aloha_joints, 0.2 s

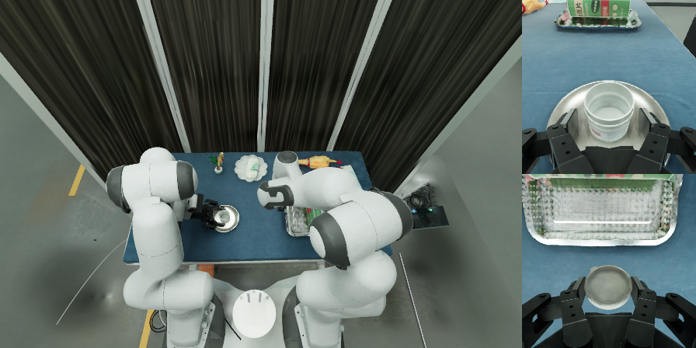R joints -7 -1 27 -148 2 147 60, 411 -96 118, -1 1 -100, -100 -6 1, 50. L joints 0 25 13 -144 -76 113 123, 380 161 24, 4 -86 -51, -100 -5 1, 68. Camera -167 -4 1185, 57 -1 -82, 2 -100 2
[-0.001, 0.434, 0.222, -2.514, -1.331, 1.977, 2.147, 0.80, -0.116, -0.023, 0.471, -2.588, 0.038, 2.558, 1.055, 0.59]

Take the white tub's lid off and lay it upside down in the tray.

[0.014, 0.419, 0.235, -2.518, -1.301, 1.967, 2.139, 0.80, -0.137, 0.042, 0.459, -2.558, -0.307, 2.522, 1.312, 0.12]
